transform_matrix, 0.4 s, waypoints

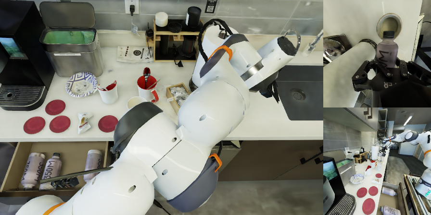R 591 -495 349, 28 20 -94, -95 20 -24, 63. Camera 13 -203 1047, 56 -3 -82, 2 -100 5
matrix: -0.142 -0.951 0.276 0.591 -0.960 0.200 0.196 -0.495 -0.241 -0.237 -0.941 0.349; gripper: 0.063

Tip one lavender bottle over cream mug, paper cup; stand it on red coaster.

matrix: -0.145 -0.953 0.265 0.592 -0.977 0.180 0.116 -0.497 -0.158 -0.242 -0.957 0.357; gripper: 0.023
